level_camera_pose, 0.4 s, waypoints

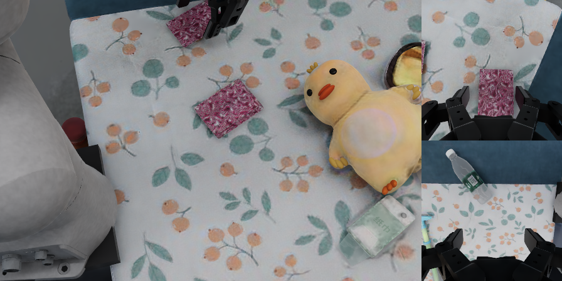R 229 452 -204, 1 100 1, -98 1 -22, 85. L -28 737 525, -31 92 -24, -59 1 81, 65. Camera 769, -1 92 39, 100 1 0
R557613199501600501402501478085 L493684381469592476441501581065

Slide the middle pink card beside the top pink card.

L503684348468592477441500581065
